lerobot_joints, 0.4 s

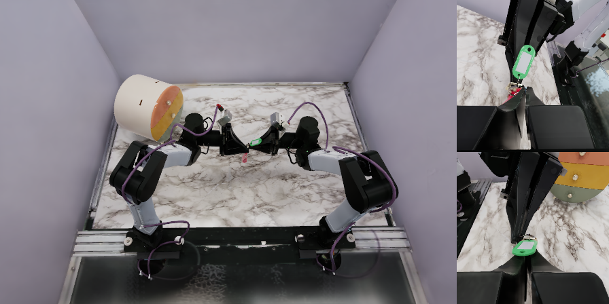R joints 17 93 39 52 -70 -1, 294 -49 188, 6 100 -1, 100 -6 -2, 2. L joints -29 103 49 53 66 -24, 281 -21 191, -6 -100 -1, -90 5 43, 4. Camera -173 44 954, 50 -1 -87, -2 -100 0
{"right_j1.pos": 17.3, "right_j2.pos": 93.0, "right_j3.pos": 38.5, "right_j4.pos": 52.3, "right_j5.pos": -69.8, "right_j6.pos": -1.0, "right_grip.pos": 2, "left_j1.pos": -28.5, "left_j2.pos": 103.1, "left_j3.pos": 49.1, "left_j4.pos": 53.1, "left_j5.pos": 65.5, "left_j6.pos": -24.4, "left_grip.pos": 4}

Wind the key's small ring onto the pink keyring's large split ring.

{"right_j1.pos": 17.6, "right_j2.pos": 93.1, "right_j3.pos": 38.5, "right_j4.pos": 52.5, "right_j5.pos": -70.1, "right_j6.pos": -1.0, "right_grip.pos": 0, "left_j1.pos": -28.8, "left_j2.pos": 102.7, "left_j3.pos": 47.9, "left_j4.pos": 54.8, "left_j5.pos": 65.2, "left_j6.pos": -22.8, "left_grip.pos": 0}
